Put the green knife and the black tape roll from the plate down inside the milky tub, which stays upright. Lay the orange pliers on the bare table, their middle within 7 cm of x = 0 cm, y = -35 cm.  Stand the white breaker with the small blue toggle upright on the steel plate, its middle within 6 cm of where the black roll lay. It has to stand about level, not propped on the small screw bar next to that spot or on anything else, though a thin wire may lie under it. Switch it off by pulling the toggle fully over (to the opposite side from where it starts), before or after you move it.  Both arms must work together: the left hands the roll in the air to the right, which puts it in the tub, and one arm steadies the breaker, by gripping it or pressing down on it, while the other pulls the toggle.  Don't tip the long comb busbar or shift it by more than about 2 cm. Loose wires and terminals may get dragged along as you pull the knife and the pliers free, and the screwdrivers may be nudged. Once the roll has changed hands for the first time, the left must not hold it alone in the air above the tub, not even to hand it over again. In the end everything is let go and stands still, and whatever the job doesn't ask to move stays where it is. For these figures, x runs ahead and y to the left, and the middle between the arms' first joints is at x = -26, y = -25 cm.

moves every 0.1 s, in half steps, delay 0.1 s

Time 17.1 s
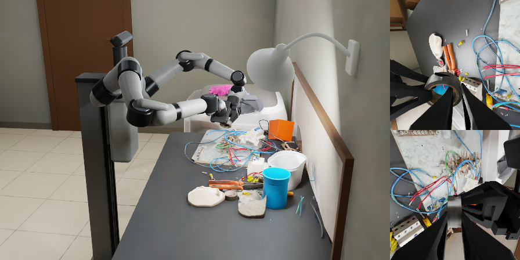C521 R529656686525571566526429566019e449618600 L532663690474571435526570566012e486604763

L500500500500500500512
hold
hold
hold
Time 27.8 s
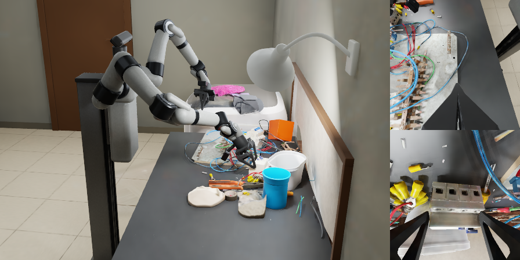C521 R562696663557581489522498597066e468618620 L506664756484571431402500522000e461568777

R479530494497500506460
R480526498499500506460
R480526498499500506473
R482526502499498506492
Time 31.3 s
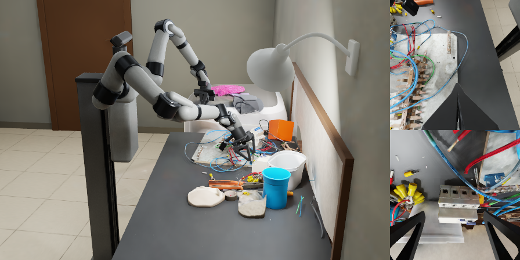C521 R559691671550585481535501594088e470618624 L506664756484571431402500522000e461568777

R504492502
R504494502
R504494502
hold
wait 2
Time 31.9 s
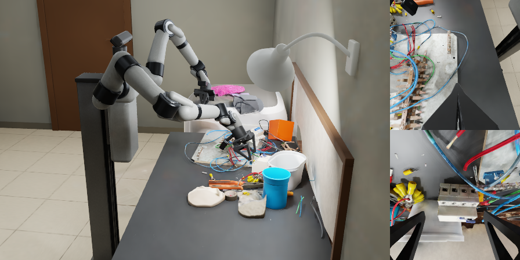C521 R559690671550584481535501594088e471618624 L506664756484571431402500522000e461568777

hold
R507508505500508502500
R512514513502516504500
R516526514504512504500
R511538511502506504500
R514542496
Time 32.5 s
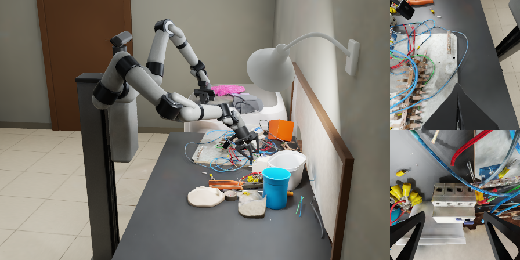C521 R562692672547585478543500590088e473621628 L506664756484571431402500522000e461568777

R516538496
R514530500
R510526503
R504516504
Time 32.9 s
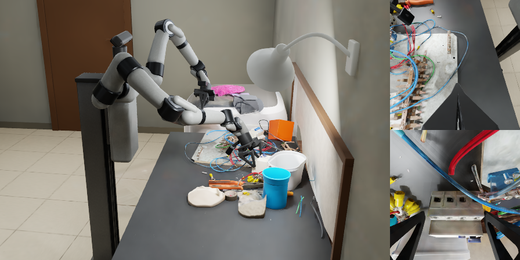C521 R566699671546586476545500589088e474624631 L506664756484571431402500522000e461568777

R501508506
R499504506502496498460
R501502506502496498460
R498504502500496500460
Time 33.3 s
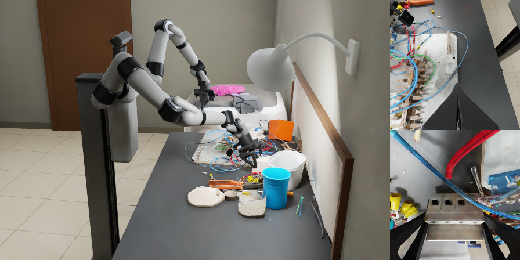C521 R566700671546586477545500590075e474625632 L506664756484571431402500522000e461568777

R499504506500496500460
R498504502500498500460
R498504500500498500460
R498504500
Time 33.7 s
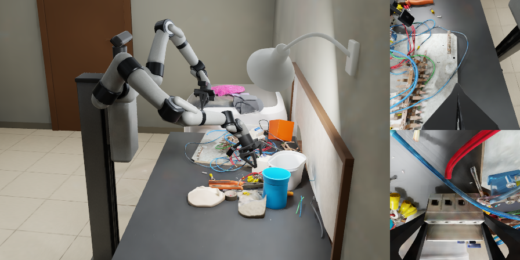C521 R566700671547585477544500590074e474625632 L506664756484571431402500522000e461568777

R498504502
hold
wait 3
R498486500
R500468500
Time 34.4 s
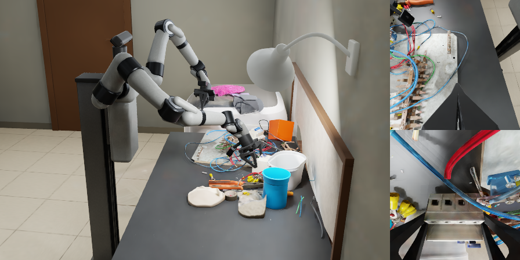C521 R566700671547585478543500590074e474624632 L506664756484571431402500522000e461568777

R500444502
R506426499
R510418497497502494490
R506426497497504494490
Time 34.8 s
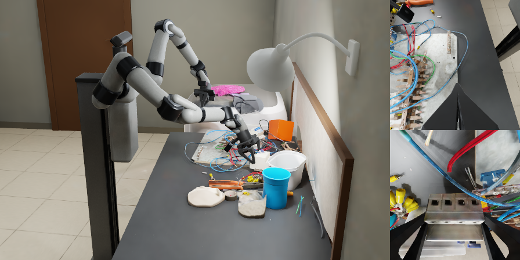C521 R564694673546587480542499591074e474622630 L506664756484571431402500522000e461568777

R504450496
R509468493
R511478491
R509478493
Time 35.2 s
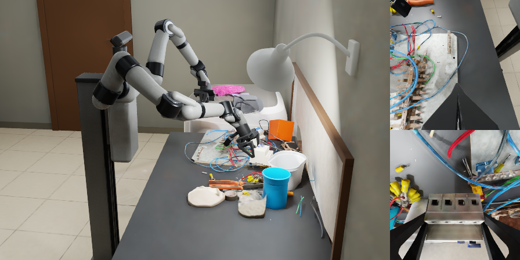C521 R563689673546586479541500591074e473619628 L506664756484571431402500522000e461568777

R511478493
R511478493
R509482495
R506488497
R502494498
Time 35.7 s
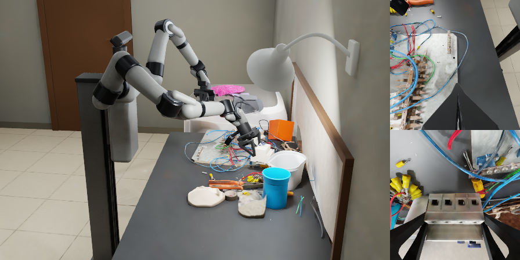C521 R564687672547586478543500590074e473618628 L506664756484571431402500522000e461568777

hold
hold
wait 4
R492478501
R482458502
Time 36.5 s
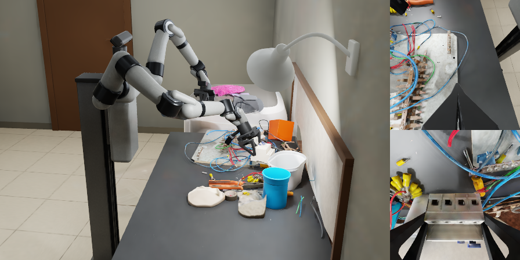C521 R564686672547586478543500590074e473617627 L506664756484571431402500522000e461568777

R462444516500484500490
R441448527498468500490
R410476544498446500490
R396504560498432500490
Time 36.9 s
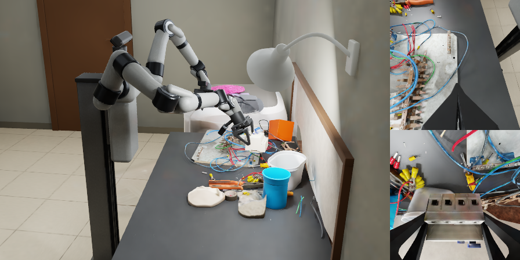C521 R555675677550585485529499596074e469611621 L506664756484571431402500522000e461568777

R391516567498426502490
R397510568498426500490
R410504573498426498490
R414510580498426500490
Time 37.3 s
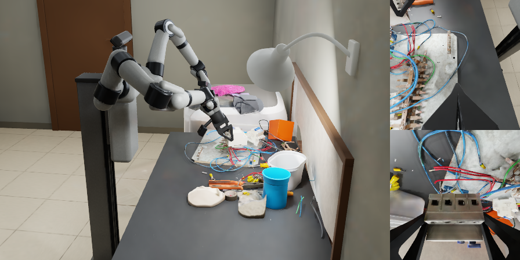C521 R534675692551585512479500598074e464607615 L506664756484571431402500522000e461568777

R425516587498426502490
R430516596500424502490
R440514607500426502490
R449518600498430502490
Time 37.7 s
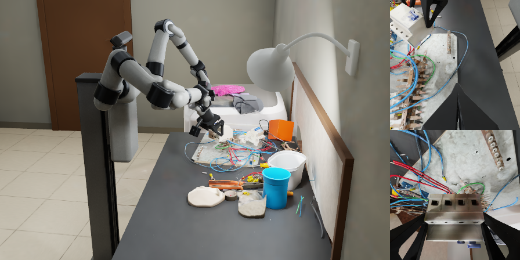C521 R521676708540585535433501574074e466607619 L506664756484571431402500522000e461568777

R458522593498436504490
R460520589498440504490
R462534577498448504490
R463546569498454504490
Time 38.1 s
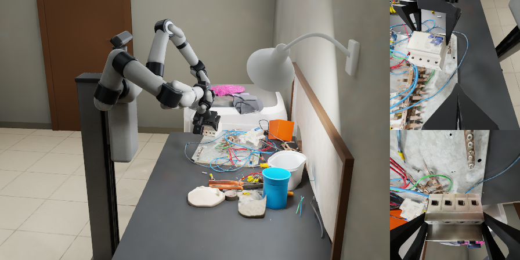C521 R514679726522585548408502539074e474611630 L506664756484571431402500522000e461568777

R476558541500472504490
R482562522500488504490
R487544508e504498520
R490522503e504486514
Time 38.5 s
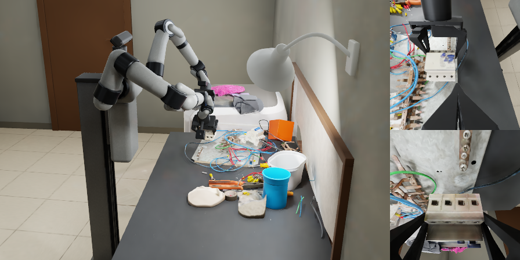C521 R511688733514585551403501524074e477614638 L506664756484571431402500522000e461568777

R496502502
R497498508
R495502507
R494502505
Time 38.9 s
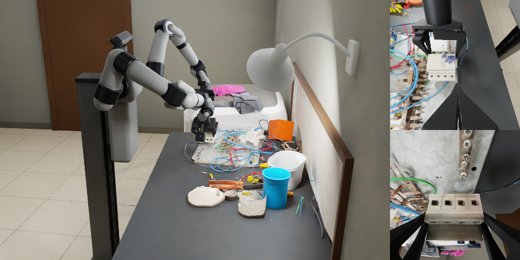C521 R511690732514586550403501524074e477612639 L506664756484571431402500522000e461568777

R494502503
R496504500
R496502500
hold
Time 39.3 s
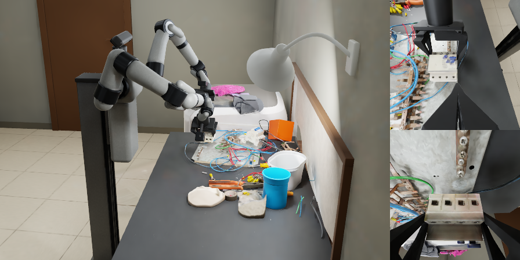C521 R511690733513585550403501523074e477613639 L506664756484571431402500522000e461568777

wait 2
R502514498 L500514484500500504500
R506526497500498500490 L498530468501500508500
R504534496e504492516 L496554442504500514500e514526515
R499536494e504486520 L496574428504498520500e521540522
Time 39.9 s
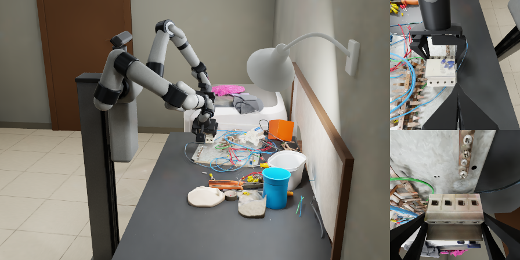C521 R512692733512585552403500523074e477613640 L506668752481571432403496523000e462569777

R500526496 L497560434500498514500
R506514503 L495550454499498512500
R500512500 L502526478501496506500
R498508496e501490508 L501510492e499510510
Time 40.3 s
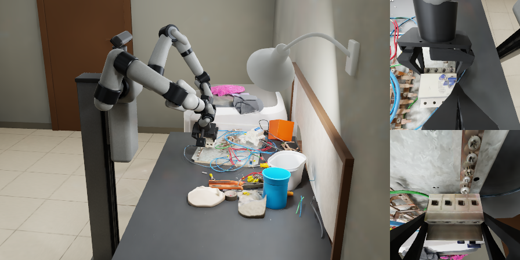C521 R512696733512585551403500523074e478612643 L505678741474570433404487523000e466575779

R498506496e501488506 L500506502e495506511
R498506496
R497508494
R497508494
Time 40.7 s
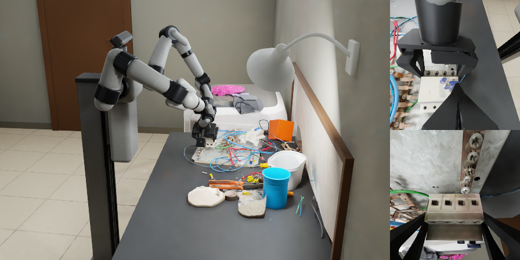C521 R512696734512585552403500523074e478611643 L505679740475570433403486522000e466576780

R497506494
R497506494
R498506496
R498506496
R498504496
R498504496
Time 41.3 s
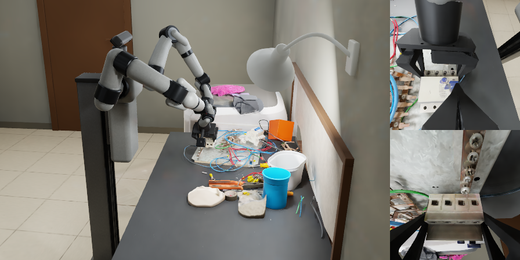C521 R512697734512585552402500522074e478611643 L505679740475570433403486522000e466576780

R500504496
R500504496
R500504496
R500502496
R500502498
R498502498
hold
L504518498
L505536493
L503540490
L499534490e506530515
L501520488e500520514
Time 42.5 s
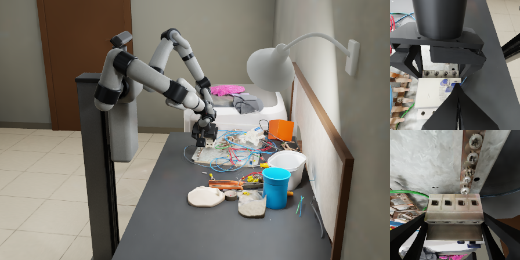C521 R512697734512585552402500522074e478611644 L505685739475570433403485521000e468580781

L500510484
L498508482
L496508480
L494506487
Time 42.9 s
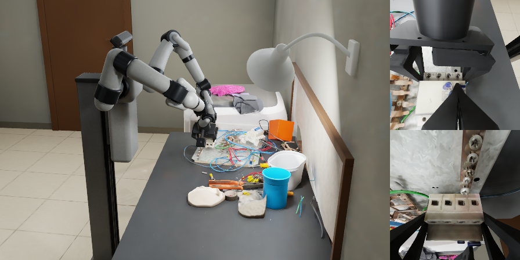C521 R512697734512585552402500522074e478611644 L506687737476570433403487521000e468582783

L497504492
L500484504
L504464514
L506450519
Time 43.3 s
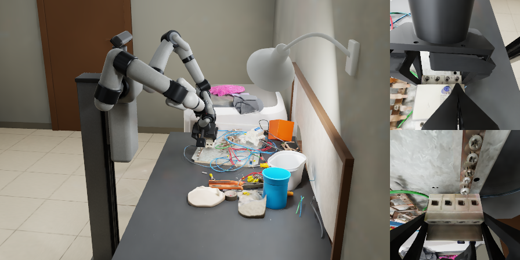C521 R511697734512585552402500522074e478611644 L505686736476570433403486520000e467581783

L506444519
L503464510e480482504
L502484500e491496507
L497496494
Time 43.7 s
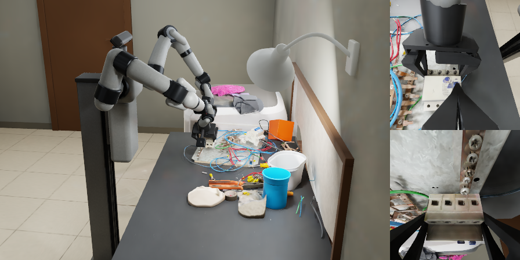C521 R511697734512585552402500522074e478611644 L507678740476571433403487521000e464576782

L496498496
L496498496
L496500498
hold
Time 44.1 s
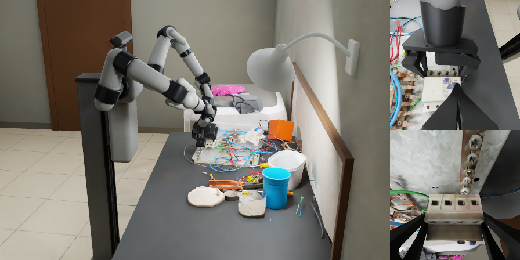C521 R511697734512585552402500522074e478611644 L506678740476570433403486521000e464576783

hold
hold
R500502500498500498514 L504482518500500500514
R500502500498500498511 L506464538500500500506
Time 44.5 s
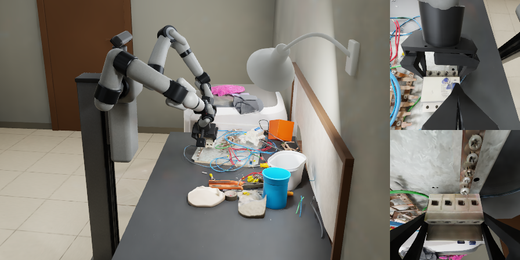C521 R511697734512585551402501522074e478611644 L505678740474570433403485522001e463576783

R500502498498500500510 L514434571500498498531
R507486509e501482510 L523412594500498496525
R508464501e498462500 L521422580500500496540
R503446492 L518440556499500494530
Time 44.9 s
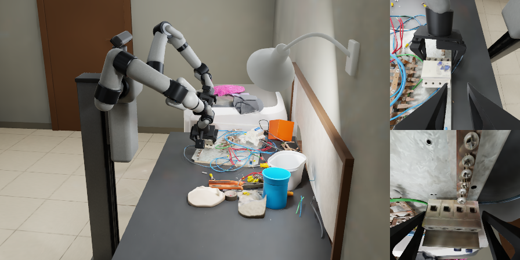C521 R511698732512586549403501523083e477609643 L507666754473570434404484522036e458571783

R494424468502506502500 L507470525498500496518
R499410442500514504500 L505490511
R521430399493534509500 L504496500
R532458374487552513500 L504496502
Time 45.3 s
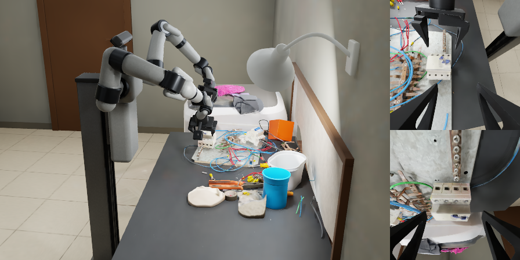C521 R509684725512586549404498528083e474599637 L508661759474570433404485522059e456570784

R530480356486562518500 L504496502
R528482354486564520500 L502496502
R532482356486566520500 L502498502
R534486357486566520500
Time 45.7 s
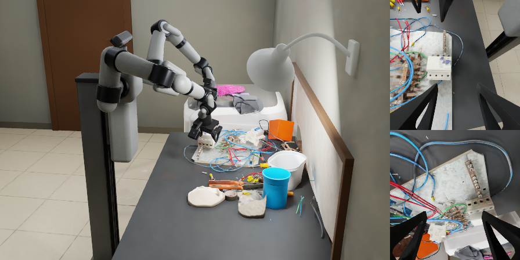C521 R514681698516593533424490565083e466591625 L508661759474570433404485522059e456570784

R536494353486566520496
R536496351484566518500
R530502352484564520492
R526506354484564520495
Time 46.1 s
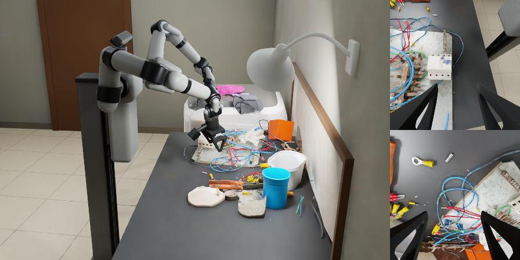C521 R520680670513598517462490592079e460587619 L508661759474570433404486522059e456570784

R522512357486564520492
R521514365486560520495e501520488
R517510399490544515495e505522491
R509512435495532511500
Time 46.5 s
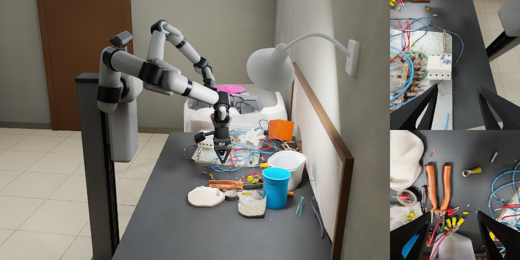C521 R525682642504600502504498600070e459588617 L508661759474570433404486522059e456570784

R503504473499516506500
R503498494
R505496506
R505496508
